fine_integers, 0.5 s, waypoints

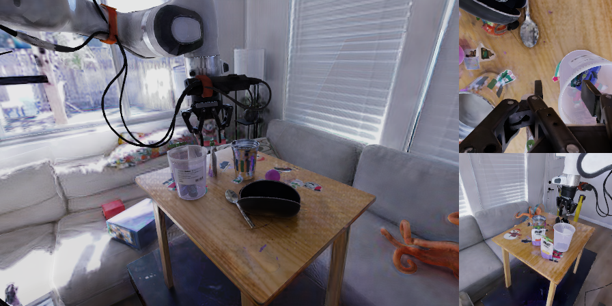R 527 22 179, 5 0 -100, -90 44 -5, 47. Camera 133 -456 400, 64 66 -39, 71 -71 -2
52715,2218,17918,-16371,26278,-474,4668

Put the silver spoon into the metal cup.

55204,-2271,9928,-18745,26013,-1624,4700
